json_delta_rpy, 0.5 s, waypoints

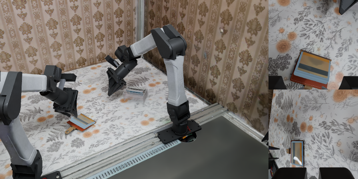R 305 -117 80, 10 75 -65, 28 -65 -71, 0. L 238 90 75, 27 -55 -79, -74 -64 20, 34. Camera -630 252 762, 74 -39 -55, -47 -88 0

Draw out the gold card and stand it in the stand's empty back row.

{"right": {"position": {"x": -0.1, "y": 0.1, "z": -0.1}, "rotation": {"roll": 0.1, "pitch": 0.0, "yaw": 0.0}}, "left": {"position": {"x": -10.4, "y": 24.7, "z": -16.3}, "rotation": {"roll": 3.9, "pitch": -11.3, "yaw": -16.4}}}
